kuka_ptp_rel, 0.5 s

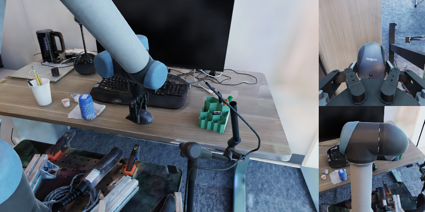R joints -203 -66 118 -142 -90 68, 524 -77 62, -1 0 -100, -100 2 1, 63. Camera -167 -359 561, 82 24 -53, 28 -96 0

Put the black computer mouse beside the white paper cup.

PTP_REL {A1 9.83, A2 3.67, A3 -11.55, A4 7.62, A5 0.02, A6 -5.31}
GRIP(23.3)
